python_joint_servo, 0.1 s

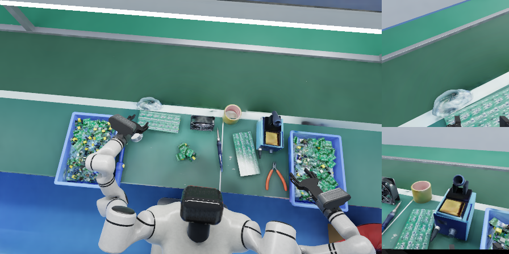R joints -18 102 -22 -99 -93 -108 120, 235 -424 177, 75 30 -59, 36 -93 -1, 62. L joints -13 -114 54 124 139 99 -149, 409 291 170, 72 -18 -67, -39 -90 -17, 62. Camera 79 38 1166, 31 2 -95, 9 -100 1
right.servo_j([-0.320, 1.778, -0.378, -1.723, -1.618, -1.886, 2.090])
right.gripper.move(0.062)
left.servo_j([-0.235, -1.983, 0.938, 2.158, 2.428, 1.724, -2.602])
left.gripper.move(0.062)

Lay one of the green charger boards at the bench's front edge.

left.servo_j([-0.392, -1.855, 1.169, 2.236, 2.501, 1.915, -2.636])
